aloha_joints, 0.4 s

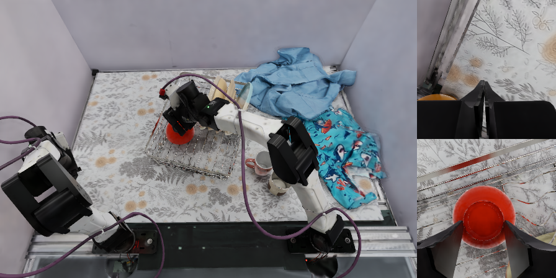R joints 48 129 107 -20 -6 -5, 391 145 103, 43 62 -66, 83 -56 1, 55. L joints 41 88 52 -34 -4 13, 206 514 45, 21 27 -94, 50 -85 -14, 0. Camera -128 22 849, 52 2 -86, 0 -100 -2
[0.713, 1.542, 0.900, -0.589, -0.073, 0.228, 0.00, 0.833, 2.250, 1.871, -0.343, -0.102, -0.092, 0.60]

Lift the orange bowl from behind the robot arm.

[0.713, 1.542, 0.900, -0.589, -0.072, 0.228, 0.39, 0.835, 2.252, 1.858, -0.341, -0.094, -0.084, 0.74]
